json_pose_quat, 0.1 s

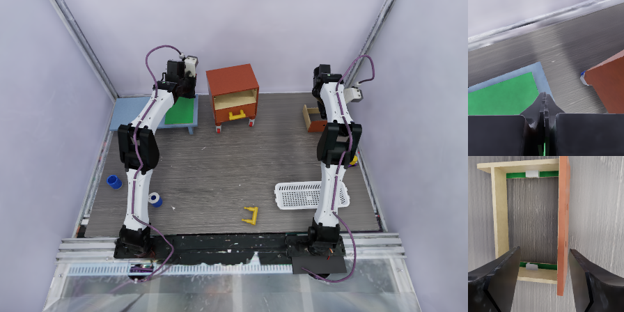R 520 -426 120, 18 -64 -75, -98 -5 -19, 48. L 621 155 153, 77 -23 -60, -29 -96 0, 0. Camera -164 -24 929, 51 0 -86, -1 -100 -1
{"right": {"position": [0.520, -0.426, 0.120], "rotation": [0.171, 0.655, -0.666, 0.312], "gripper": 0.048}, "left": {"position": [0.621, 0.155, 0.153], "rotation": [0.065, 0.883, -0.134, 0.445], "gripper": 0.000}}

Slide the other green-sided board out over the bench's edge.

{"right": {"position": [0.510, -0.432, 0.119], "rotation": [0.198, 0.655, -0.663, 0.304]}, "left": {"position": [0.621, 0.154, 0.154], "rotation": [0.065, 0.882, -0.135, 0.447]}}
